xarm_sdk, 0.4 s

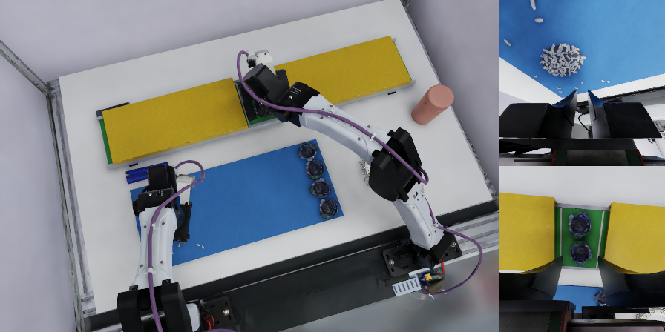R 493 -18 77, 62 5 -78, 8 -100 1, 75. L 207 294 45, 0 -1 -100, -36 -93 1, 22. Camera 44 151 1052, 28 -8 -96, -27 -96 0
right.set_servo_cartesian([492.7, -17.6, 76.6, 179.4, -38.4, 5.2])
right.set_gripper_position(729)
left.set_servo_cartesian([207.0, 293.5, 44.5, 179.5, -0.1, -21.1])
left.set_gripper_position(212)

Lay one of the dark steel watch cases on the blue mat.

right.set_servo_cartesian([497.7, -17.3, 82.5, 179.7, -39.3, 5.0])
right.set_gripper_position(724)
left.set_servo_cartesian([203.2, 296.0, 44.4, 179.5, 1.4, -21.6])
left.set_gripper_position(207)
